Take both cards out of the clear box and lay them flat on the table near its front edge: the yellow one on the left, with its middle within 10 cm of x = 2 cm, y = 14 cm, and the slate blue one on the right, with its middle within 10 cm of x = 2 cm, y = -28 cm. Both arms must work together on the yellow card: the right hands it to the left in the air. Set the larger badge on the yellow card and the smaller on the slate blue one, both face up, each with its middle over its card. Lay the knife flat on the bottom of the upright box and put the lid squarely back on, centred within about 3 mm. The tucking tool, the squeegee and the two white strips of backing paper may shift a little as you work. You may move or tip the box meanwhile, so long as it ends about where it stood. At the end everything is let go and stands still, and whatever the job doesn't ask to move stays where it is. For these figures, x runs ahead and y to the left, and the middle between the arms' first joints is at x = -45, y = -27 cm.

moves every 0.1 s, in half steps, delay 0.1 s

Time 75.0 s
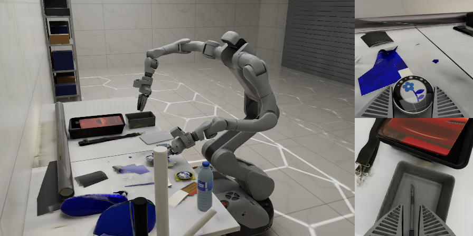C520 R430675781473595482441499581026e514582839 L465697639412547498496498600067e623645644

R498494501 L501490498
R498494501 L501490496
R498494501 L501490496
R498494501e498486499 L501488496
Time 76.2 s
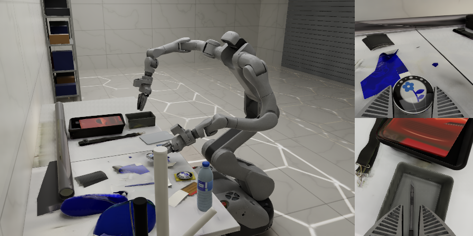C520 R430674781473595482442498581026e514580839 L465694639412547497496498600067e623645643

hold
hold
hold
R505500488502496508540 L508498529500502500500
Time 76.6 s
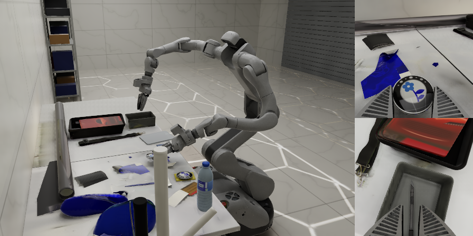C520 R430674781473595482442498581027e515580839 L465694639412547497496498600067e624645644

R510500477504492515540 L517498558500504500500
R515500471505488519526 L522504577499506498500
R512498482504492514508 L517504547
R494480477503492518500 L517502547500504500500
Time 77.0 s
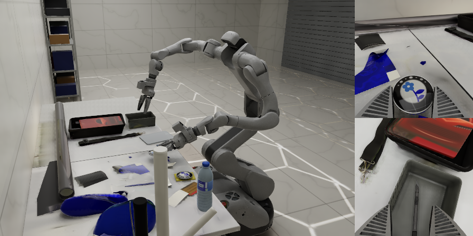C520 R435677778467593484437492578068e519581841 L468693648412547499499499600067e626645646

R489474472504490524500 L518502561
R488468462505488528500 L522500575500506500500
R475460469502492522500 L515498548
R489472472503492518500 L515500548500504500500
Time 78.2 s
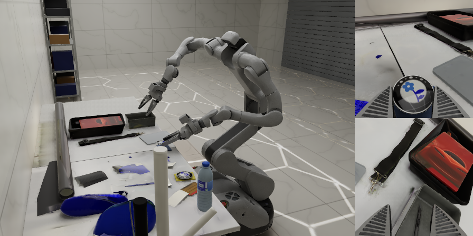C520 R439672763437576484433458561069e527580845 L478694682412548507507499600067e633646654

R533506454508480529500 L507538519
R538510455509482527500 L502528508
R536508457510482529500e455494485 L499512504
R547522459513478526500 L499502504
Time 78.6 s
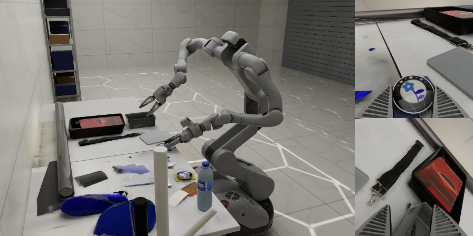C520 R442670754423560479439439550069e525581844 L479701686412547507508499600067e634646655

R549524465513480526500 L499496504500502500523
R546518463511480528500e533592508 L499496504500502500523
R567540487515482525500e563604521 L499498504500500500515
R578550492520482528500e570602521
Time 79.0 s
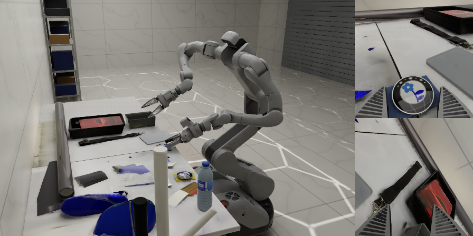C520 R446668744416545470447425539069e521589842 L479701686412547508508499600088e633646655

R596554495522482529500e584612521
R615558497523482533500e612644516
R620558502523484533500e620632516
R637560510526482535500e633622519
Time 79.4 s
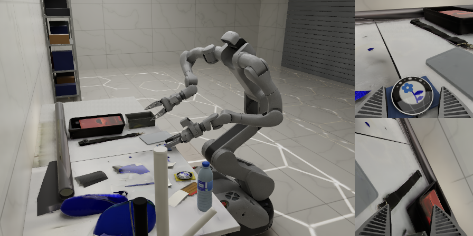C520 R452671740414536465453417530069e528602843 L479700686412547508508499600089e633646655

R650562519526484535500e644606520
R629556528522490527500e629580520
R624558532521490524500e622562517
R623560528520490522500e609546513
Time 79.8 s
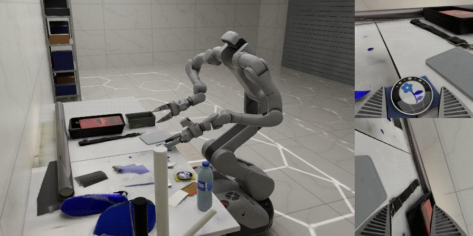C520 R464674738411523460467408520069e539615844 L479700686412547508508499600089e633646656

R620566522519488518500e589534508
R588548512514490515500
R572536506513490517500
R565530502511488520500
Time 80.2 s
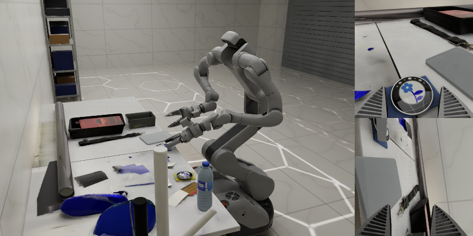C520 R484684741412515455480402507069e555621845 L479701686412547508508499600089e633646656

R561532505510490516500
R534518503506494509500
R517522502502498508500
R508526500499500511500e551528482
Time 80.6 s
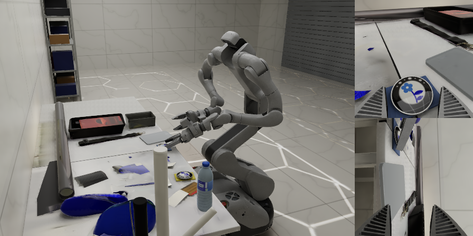C520 R493689741414509450489401500069e563625844 L479701686412547508508499600089e633646656

R515532502498500509500e559528480
R521534503499500504500
R515526502499500504500
R504512499500500506500
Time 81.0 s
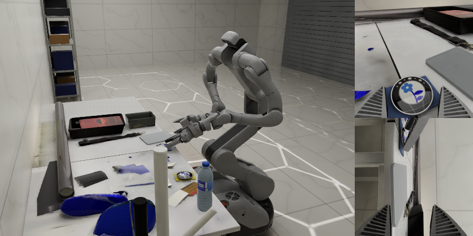C520 R494695741413504450495400501069e572630840 L479700686412547508508499600089e633646656

R506510500500498506500
R504506501500498506500e536508488
R507510502e538508488
R513516503500500500500
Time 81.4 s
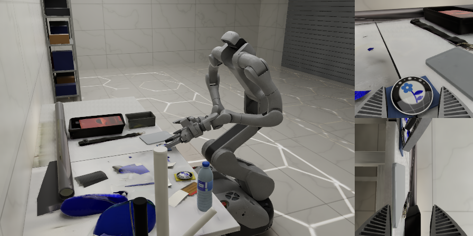C520 R494696741414499450500400502069e576632838 L479700686412547508508499600089e633646656

R509512502499500502500
hold
Re525504491
R496494501e521502494
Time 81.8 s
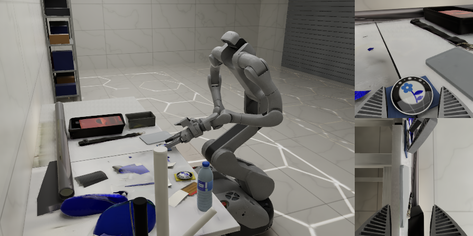C520 R495699741414499449500400502069e580633836 L479700686412547508508499600089e633646656

R511506501
R504502501
R504500501
hold
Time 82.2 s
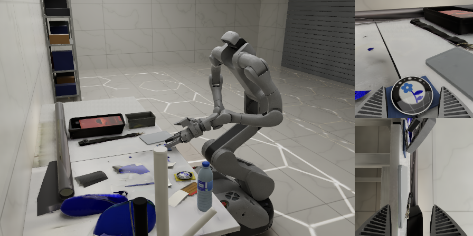C520 R495699741414499449500400502069e582633835 L479700686412547508508499600089e633646656

hold
hold
hold
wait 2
R491512488501500502460 L510472497
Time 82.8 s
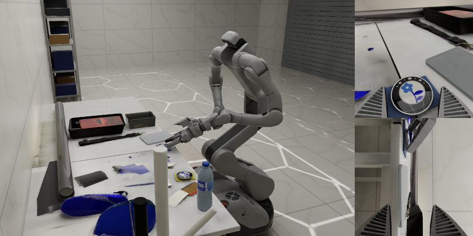C520 R496699741414499449500400502069e582634835 L479700686412547508508499600089e634646656

R482524478501500502460 L518444497
R485520481500500500478 L516458498
R489514480e526514474 L532468498
R491518480e532516471 L550464493
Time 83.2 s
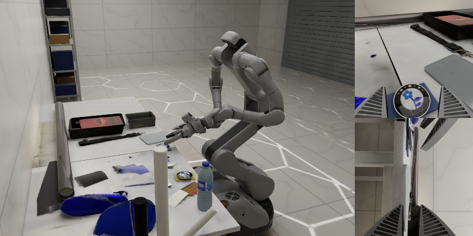C520 R492701739414497450502400502026e582637832 L482692686412547507508499600089e637645655

R498528484 L555464498
R495516487 L560468499
R487504489 L564468498
R487502491e517506485 L566466499
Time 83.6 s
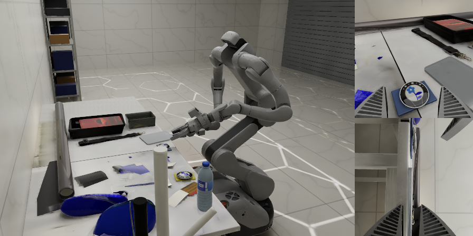C520 R491704736413498450501400502027e586639828 L492684684412547507507499600089e646639655

R485502490e520508482 L542480503
R495512489 L517496508
R497508490 L503500505
R497502495 L499498504
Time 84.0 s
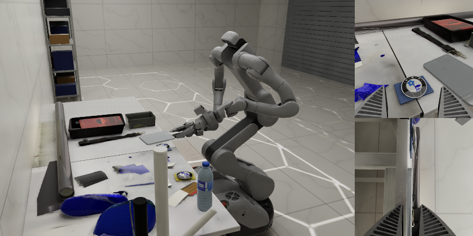C520 R488704735413498450501400502027e588640826 L499681684412548507507499600089e654633655

R499502496500500500474 L499498502
R499502496500500500474 L499496502
R498500499500500500492
R498500499500500500494
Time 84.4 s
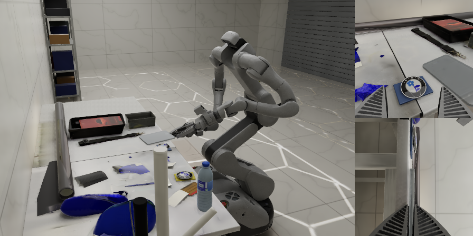C520 R488704734413498450501400502007e588640825 L499681684412548507508499600089e654633655

R499502498500500500494
R499500498500500500494
R499472502499500502494
R499442504497500505494
R493434522
R489438536499504502494e521464534
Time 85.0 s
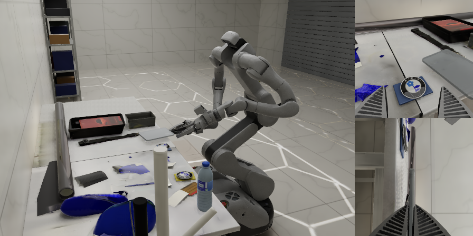C520 R487697735414496450503400503007e588638828 L499681684412547507508499600089e654633655

R487448538e526468526
R498460538499504498494
R491458546499506498494
R487464547499506498494
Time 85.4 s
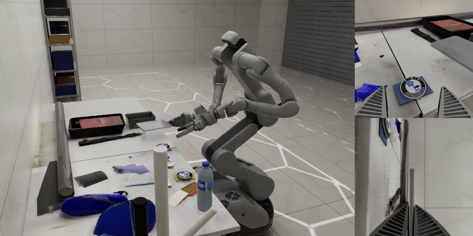C520 R483685742412494453505400504007e590631834 L499680684412547507508499600089e654633655

R485480554499506498494
R479490563500506500494e511474518
R482492558500504500494e516478512
R487504559499504496494
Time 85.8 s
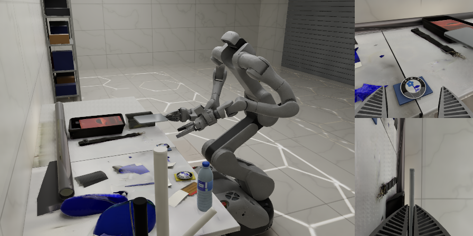C520 R477680754410493457506400503007e590626839 L499680684412547507508499600089e654633655

R484508566499506496494
R482504565500506500494
R482504565500504500494e516486504
R478504566499504498494e521488501
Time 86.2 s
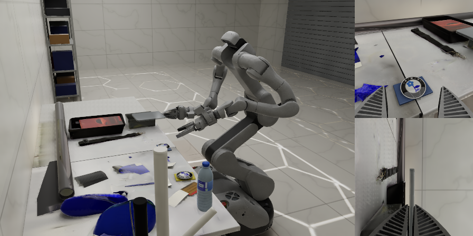C520 R472680767408493461506400504007e591622842 L499680684412547507508499600089e654633655

R487512559501506496494
R496512538
R494506533
R490502534500502500494e518502491
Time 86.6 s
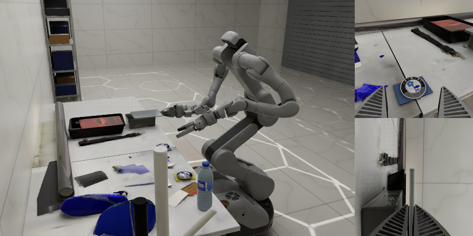C520 R469680777407494463505400503007e593621842 L499680684412547507508499600089e654633655

R492502531e525506485
R499508527498504499494
R497506521
R494502518
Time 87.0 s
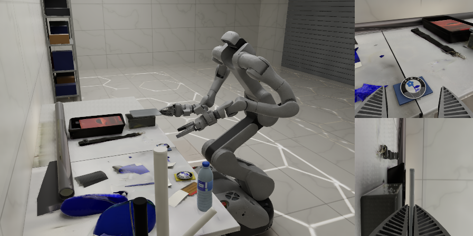C520 R467680782407494465506400503007e596621841 L499680684412547507508499600089e654633655

R496500516
R497500513e521504486
R497500513e526506483
R502506514499502496494
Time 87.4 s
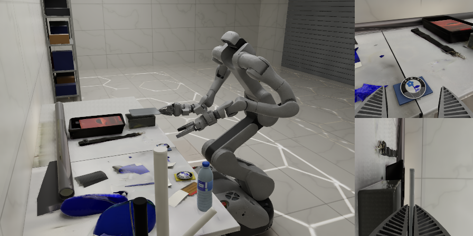C520 R465680785407493465506400503007e597622840 L499680684412547507508499600089e654633655

R501504512
R502502508
R501502504e512506489
Re512506489
